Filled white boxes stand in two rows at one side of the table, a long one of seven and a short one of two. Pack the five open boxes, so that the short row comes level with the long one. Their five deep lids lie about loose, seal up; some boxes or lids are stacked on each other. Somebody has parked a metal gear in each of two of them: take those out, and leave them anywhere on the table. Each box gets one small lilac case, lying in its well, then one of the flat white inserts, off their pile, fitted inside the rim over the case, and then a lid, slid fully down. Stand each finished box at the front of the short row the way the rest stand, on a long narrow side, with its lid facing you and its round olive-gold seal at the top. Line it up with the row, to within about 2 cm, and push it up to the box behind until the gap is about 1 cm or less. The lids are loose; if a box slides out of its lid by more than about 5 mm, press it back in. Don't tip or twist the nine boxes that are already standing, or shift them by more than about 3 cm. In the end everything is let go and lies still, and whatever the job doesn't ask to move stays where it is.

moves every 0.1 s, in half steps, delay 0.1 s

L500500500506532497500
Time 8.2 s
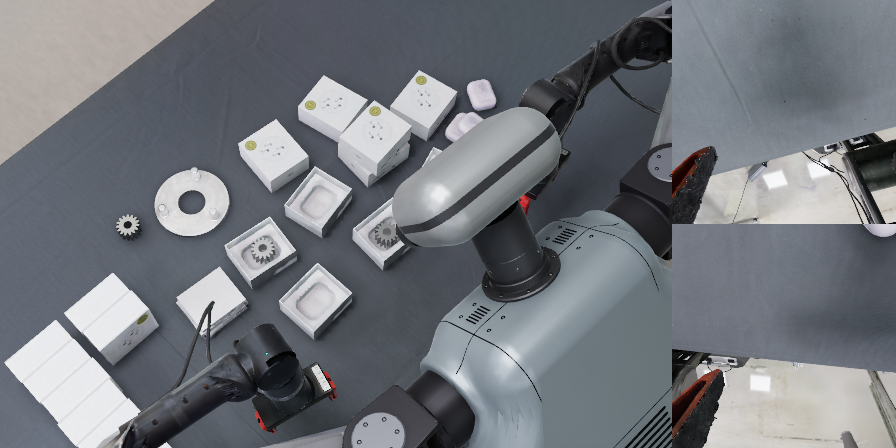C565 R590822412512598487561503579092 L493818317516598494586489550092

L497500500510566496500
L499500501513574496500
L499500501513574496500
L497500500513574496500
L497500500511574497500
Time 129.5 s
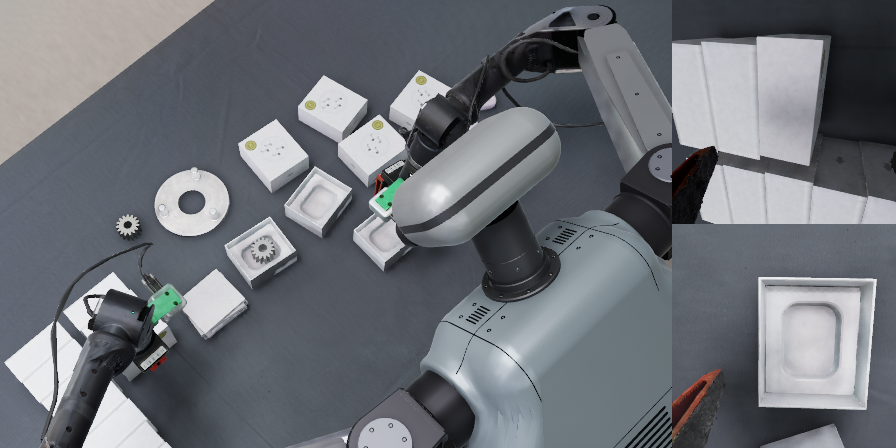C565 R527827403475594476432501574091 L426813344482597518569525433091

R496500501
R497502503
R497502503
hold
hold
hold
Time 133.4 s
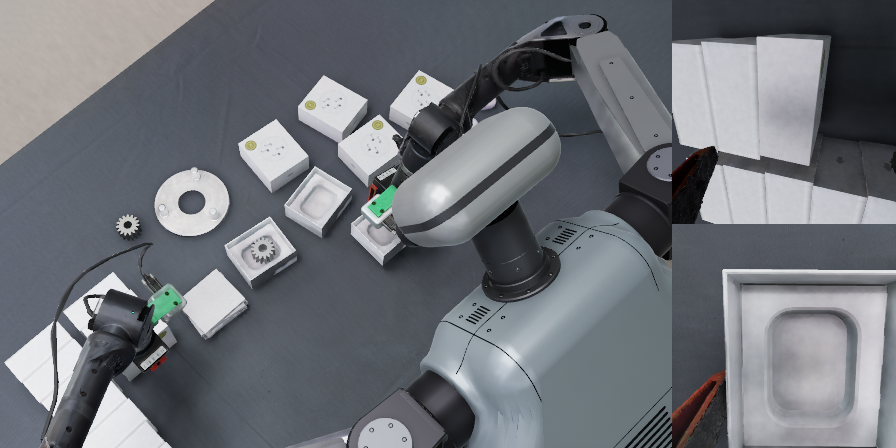C565 R526832403475594477433500574082 L426813344482597518569525433091

R501496504
hold
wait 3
R503508480500500497490
R512522435500498494490
R519532376503494494490
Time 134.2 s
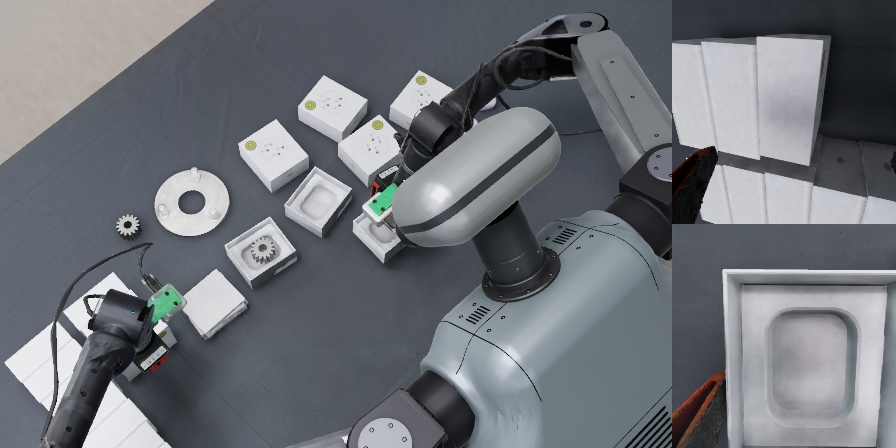C565 R527833403476595481435499576082 L426813344482597518569525433091

R525532322497490497490
R522516302491492503490
R518500323490496507490
R513494373490496507490
R507496429491496503490
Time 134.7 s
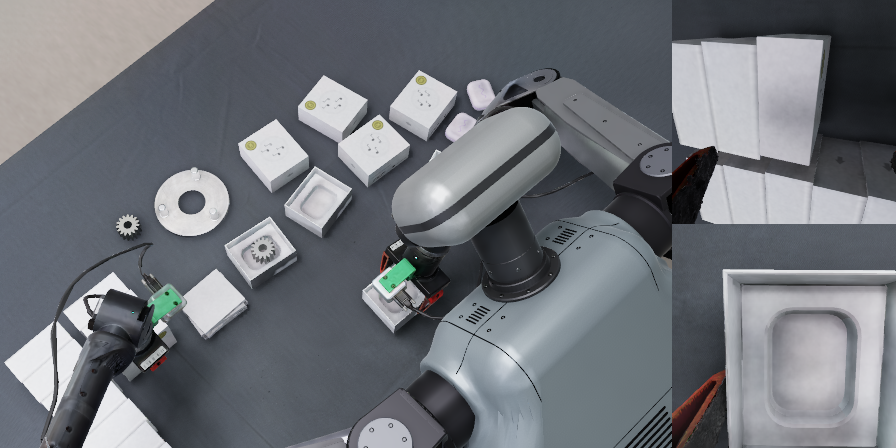C565 R532836368474594479434499575082 L426813344482597518569525433091

R503500475
R500502494
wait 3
R499508499
R500516500
R503522500501500499490
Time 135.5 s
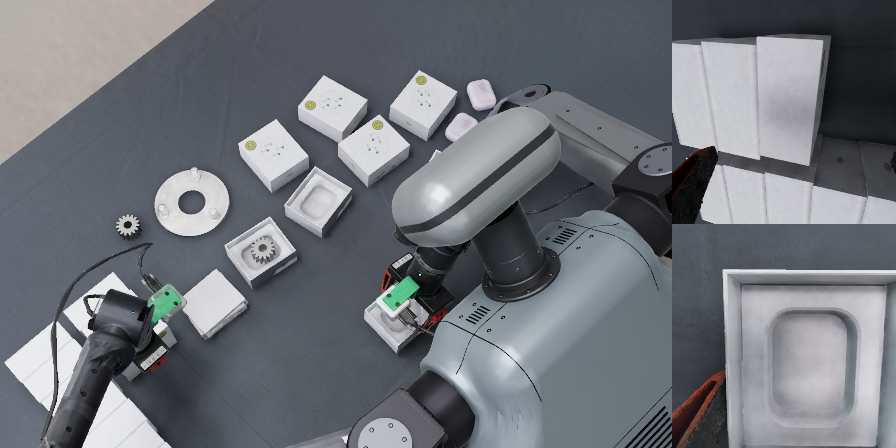C565 R532836365474594478433499574082 L426813344482597518569525433091

R506524500
R504524499
R504526501
R504518501501502499514
R504510501501502499511
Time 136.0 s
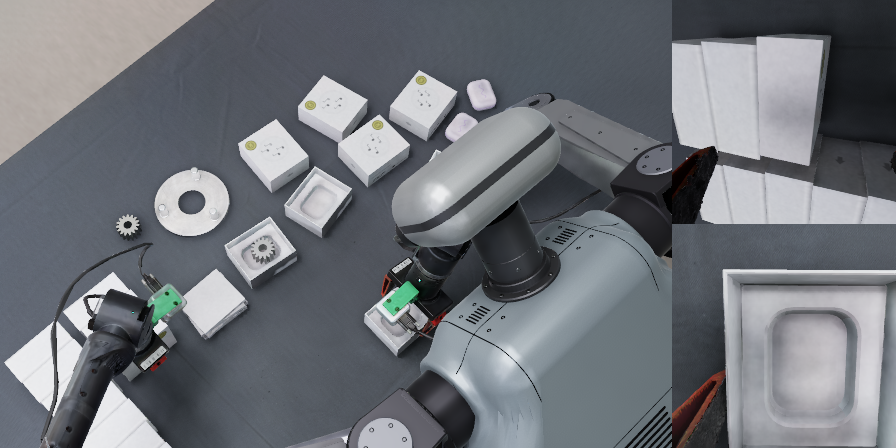C565 R532841365475594479433499575082 L426813344482597518569525433091

R501504499500500500509
hold
hold
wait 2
R500488500
R500476500
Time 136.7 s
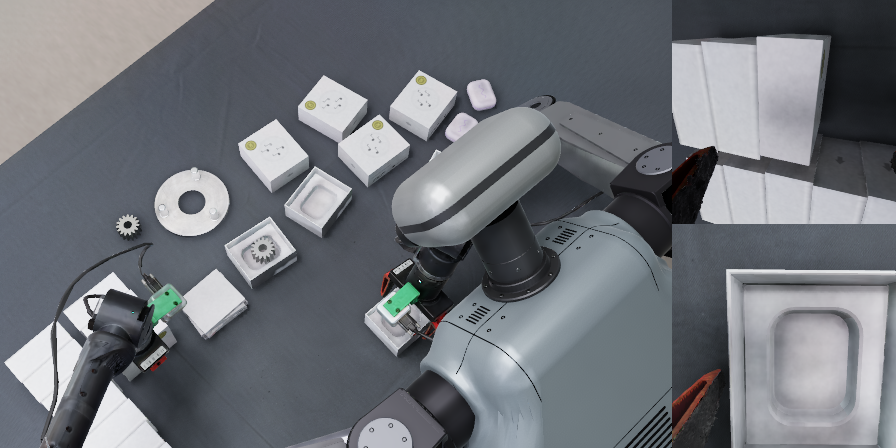C565 R533841365475594479434499575091 L426813344482597518569525433091

R499468501
R494476503
R496474501
R500470500
R497464500
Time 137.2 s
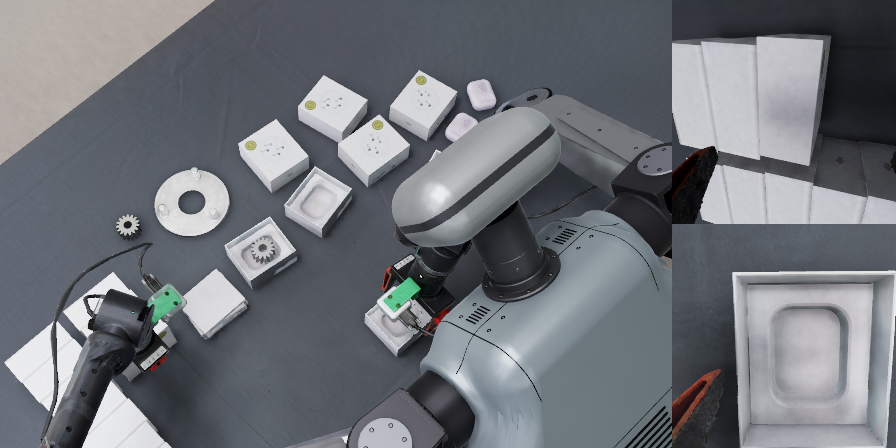C565 R533836365476595479434500576091 L426813344482597518569525433091

R494464503
R496468501
R496480501501498501476
R497490500500498500476
R497496500500500500486
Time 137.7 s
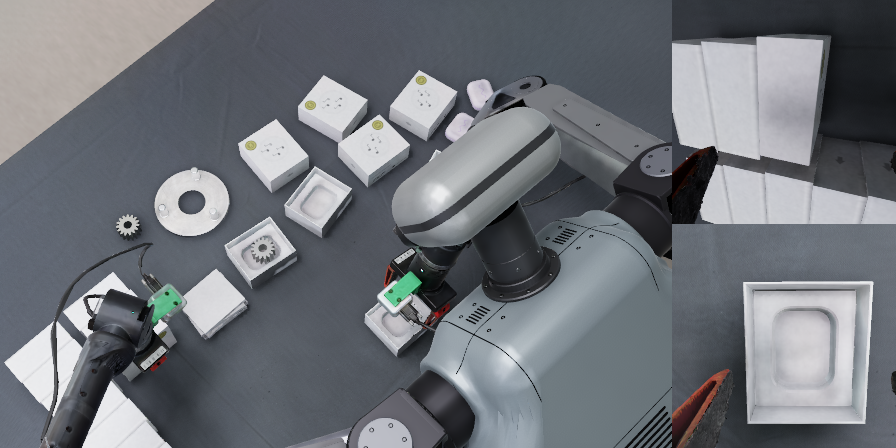C565 R533831365476595479434500575070 L426813344482597518569525433091

hold
hold
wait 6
R501500516501506499500
R502504562504526493500
R506504623507552485500
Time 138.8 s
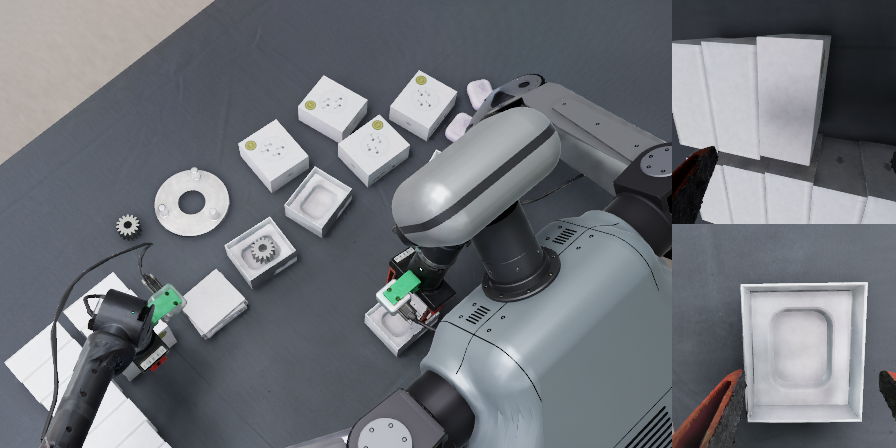C565 R533831368476595480439501579068 L426813344482597518569525433091

R512498678512574483500
R516484714513588485500
R526468718510592490500
R529456704510590496500
R532454667508574500500
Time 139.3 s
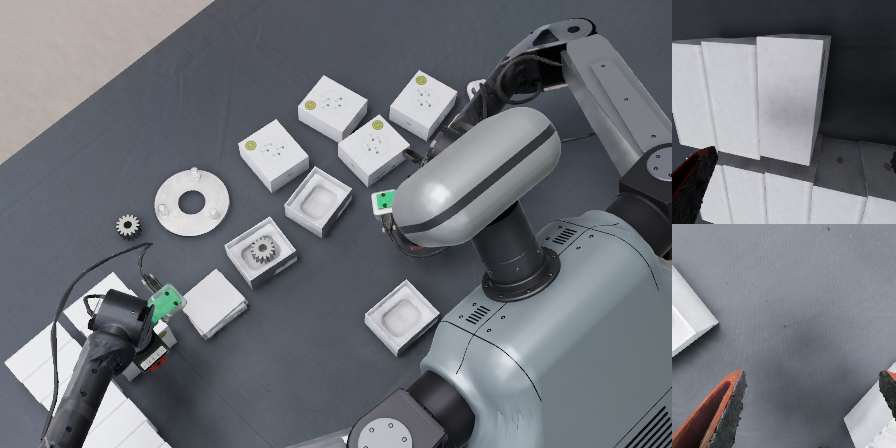C565 R537826409481598500506501600068 L426813344482597518569525433091

R525466609504548501500
R513482554503522500500
R505494520500506500500
R501500504
hold
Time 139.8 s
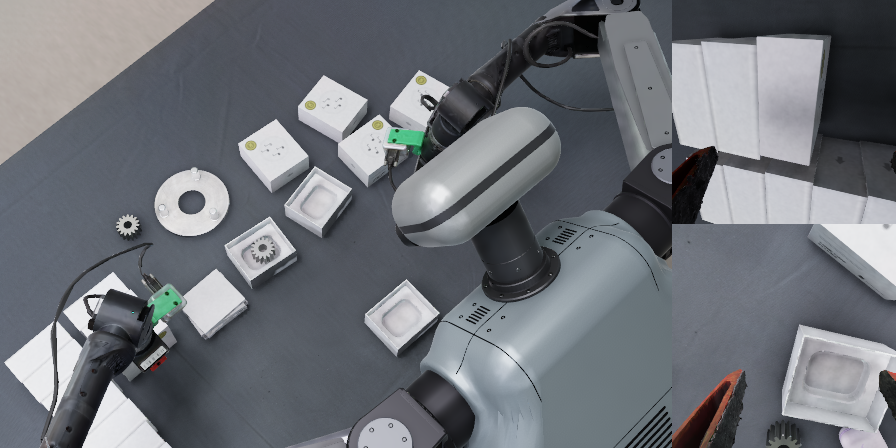C565 R540822423481598506526499597068 L426813344482597518569525433091

hold
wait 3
R507508524500514500500
R522524588501548504500
R559542669504588507500
R616554736507616507500
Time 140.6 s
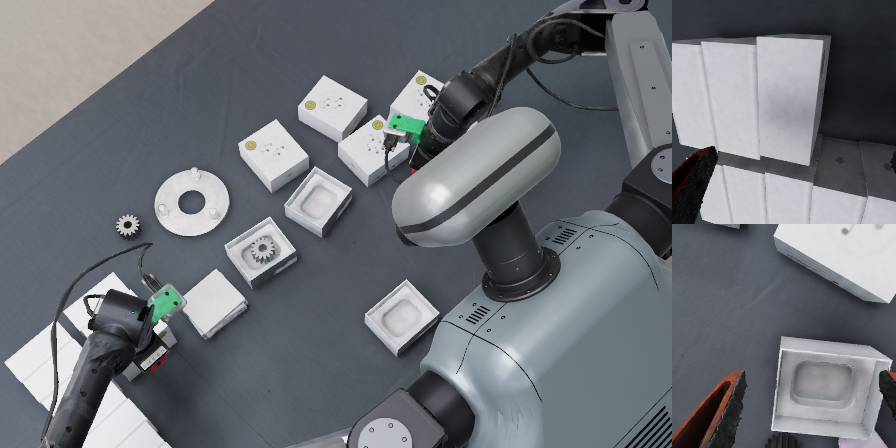C565 R541825437479597512553501585068 L426813344482597518569525433091

R671552752513620507500
R630530659510572502500
R630520622510556499500
R595512586508544503500
R570510557506528500500
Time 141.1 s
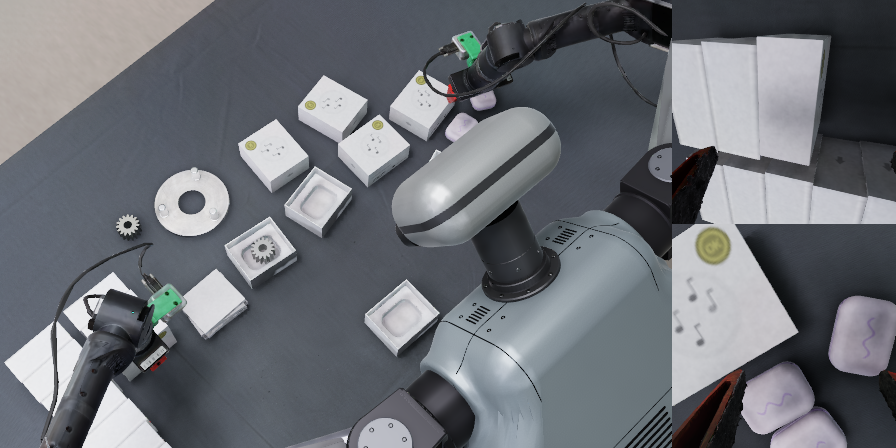C565 R569832478488594532594500533068 L426813344482597518569525433091

R534506517501510499500
R504504499
R499504496
R497502497
R497502497
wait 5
R500510500
R500518500
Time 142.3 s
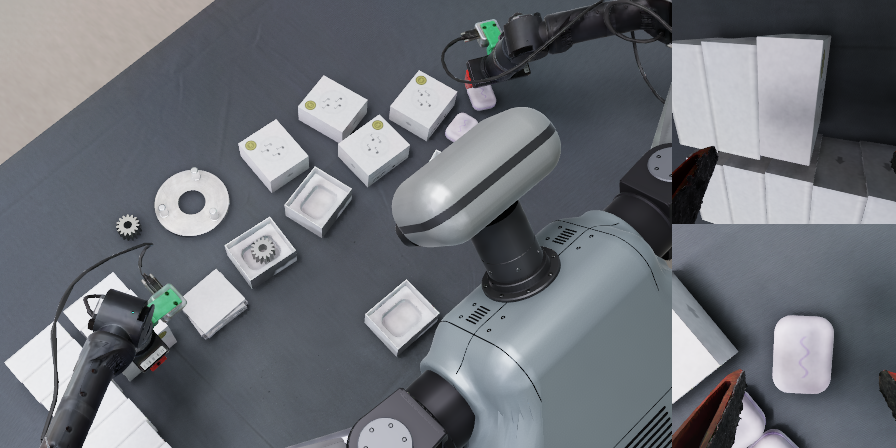C565 R574833481490594533596500529068 L426813344482597518569525433091

R501524499
R501524501
R500524500499502499500
R500526500
R500524500
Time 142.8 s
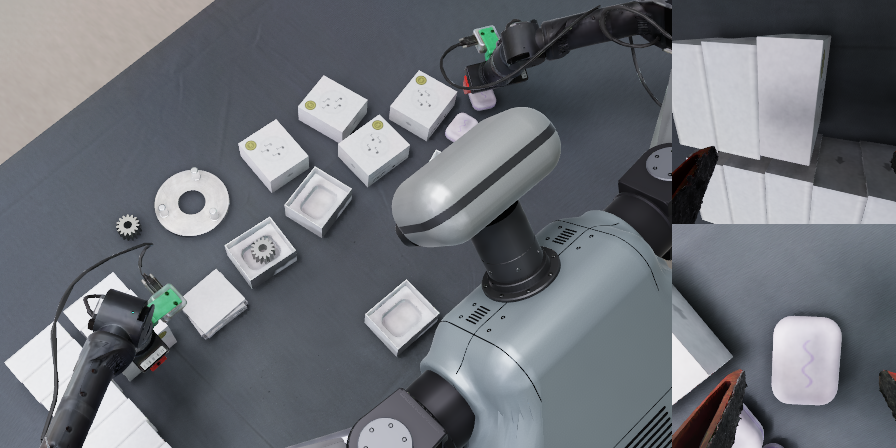C565 R574838481491594533596499528068 L426813344482597518569525433091

R501522499
R501522499
R500524500
R501524499
R501524499
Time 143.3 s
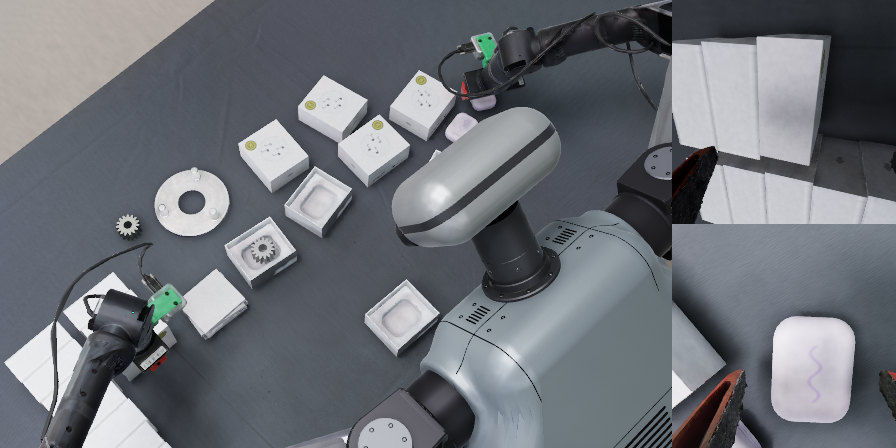C565 R574843481491594533596499528068 L426813344482597518569525433091

R503518500
R503512500
R501506501500502500460
R501502501500502500460
R501500501500500500460
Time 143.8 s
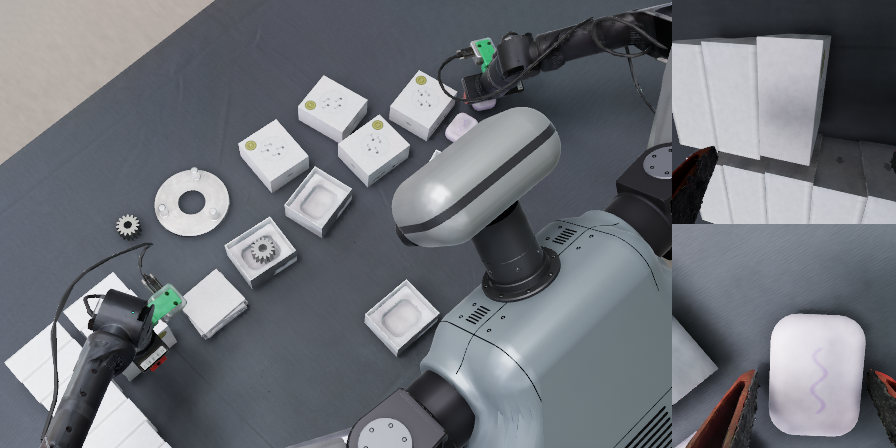C565 R574846481491594533596499528046 L426813344482597518569525433091

R501500501500500500460
R501500501500500500460
R501500501500500500460
R501488501
R501476501
R499472501
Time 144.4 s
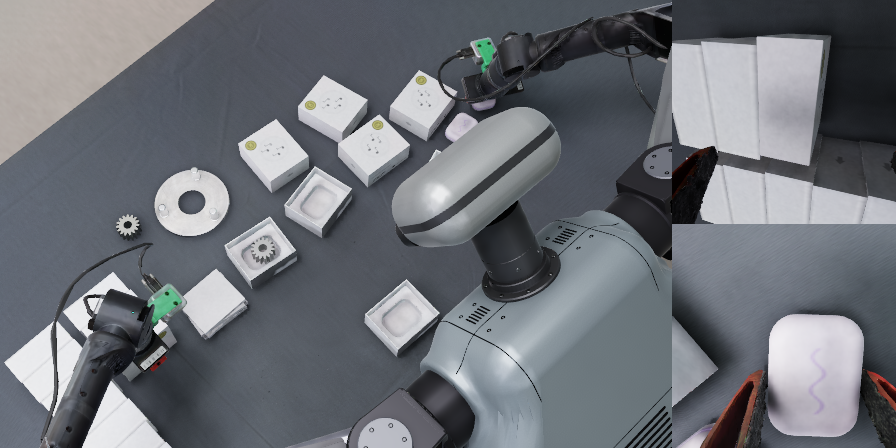C565 R574845480491594532596500528046 L426813344482597518569525433091

R499464504
R499462504
R500460506
R500458506
R499468504
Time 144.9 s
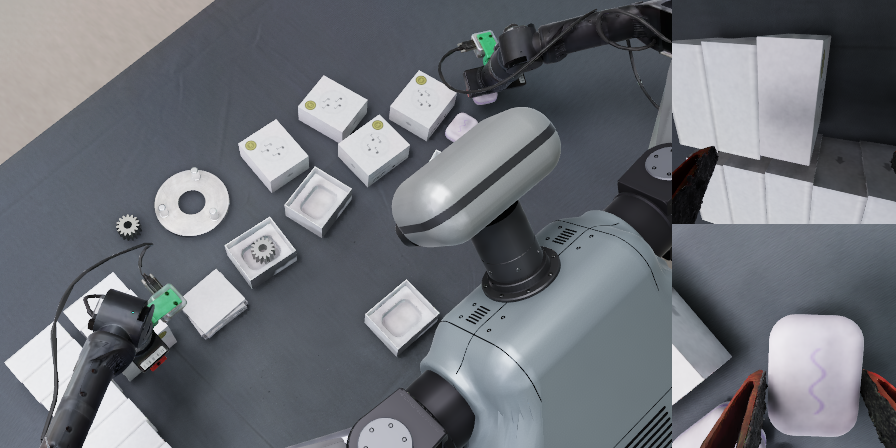C565 R574838480491594532596500528046 L426813344482597518569525433091

R499482504
R500490503
R500494500
R500494500
R499494501
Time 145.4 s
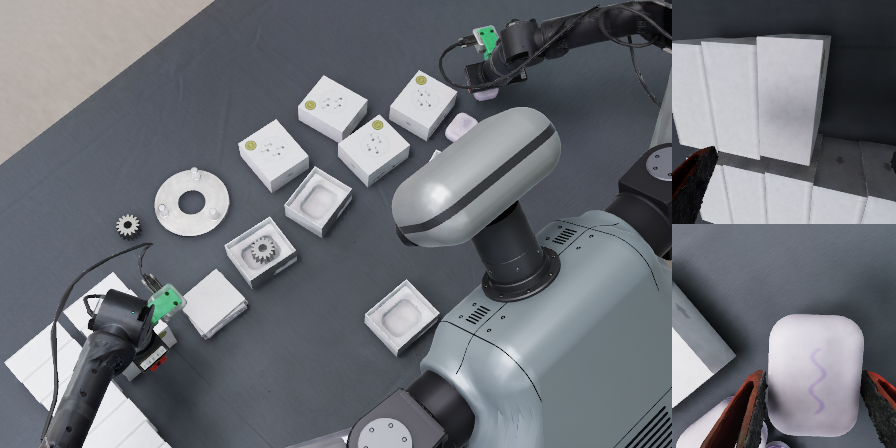C565 R573837480491594532596500528046 L426813344482597518569525433091

R500494503
hold
hold
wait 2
R490480496500498500490
R469432483497490500490
